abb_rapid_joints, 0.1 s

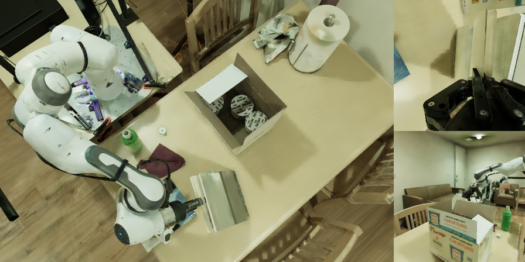R joints -64 51 60 -100 12 130 -6, 682 -12 195, 20 75 -63, 20 60 78, 5. Camera 737 -87 1401, -22 18 -96, 64 77 0
MoveAbsJ [-63.7,50.5,59.6,-100.4,12.5,130.1,-6.0], vmax, fine, tool0;
g_MoveTo 4.5;

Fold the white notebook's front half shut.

MoveAbsJ [-63.6,49.9,59.5,-100.5,12.1,130.0,-5.6], vmax, fine, tool0;
g_MoveTo 0.0;
